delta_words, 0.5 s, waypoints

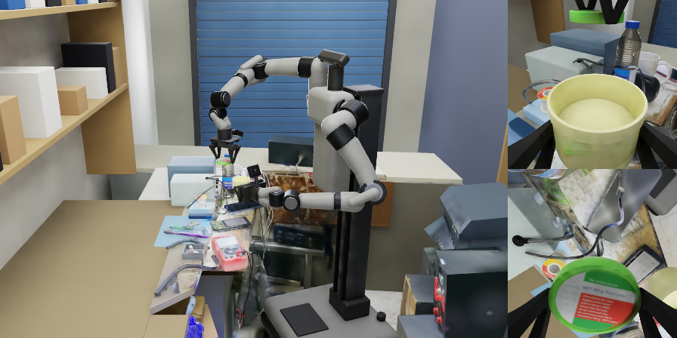R -116 645 1877, 1 100 0, 85 -1 -53, 70. L -44 721 1766, -55 7 83, 83 -2 55, 63. Camera 866, 0 34 94, 100 0 0

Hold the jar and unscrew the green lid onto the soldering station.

R left 113 down 28 away 58 cw 33 close 15 L left 5 down 31 near 81 tipnear 1 ccw 33 tipright 1 close 14
